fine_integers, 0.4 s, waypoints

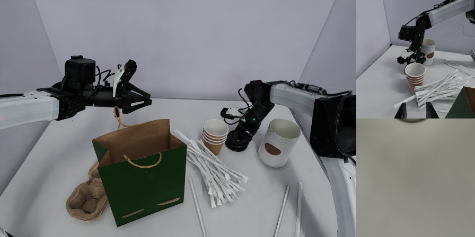R 478 -241 51, 13 22 -97, -87 50 -1, 77. L 375 102 289, 23 -95 -21, -97 -24 0, 22. Camera -149 14 676, 75 -1 -66, 2 -100 3
47816,-24110,5094,-14625,25203,1791,7658,37543,10165,28901,15566,-12139,12581,2176

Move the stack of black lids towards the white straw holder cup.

46462,-25629,4047,-14019,27196,659,7498,37488,10160,28921,15473,-12247,12575,2238
